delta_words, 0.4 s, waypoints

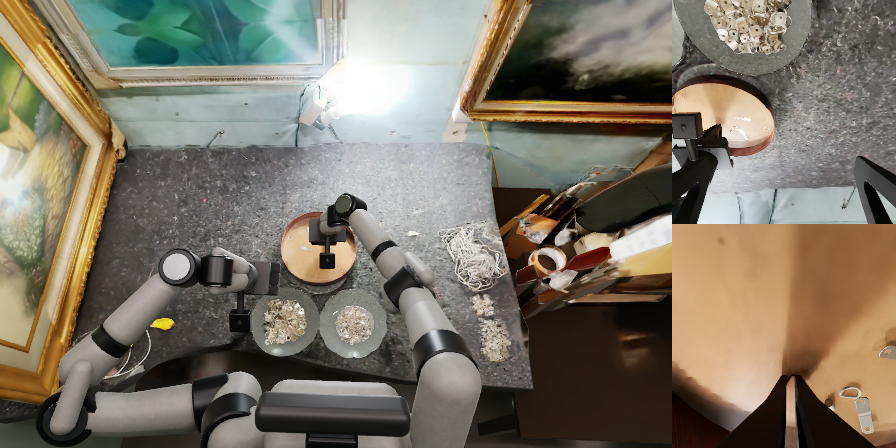R -29 1145 572, -1 99 13, -100 -1 0, 5. L -190 912 356, 1 96 28, -100 0 4, 89. Camera 1160, 0 88 48, 100 0 0

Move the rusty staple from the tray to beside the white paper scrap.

R up 10 near 1 tipaway 0 close 5
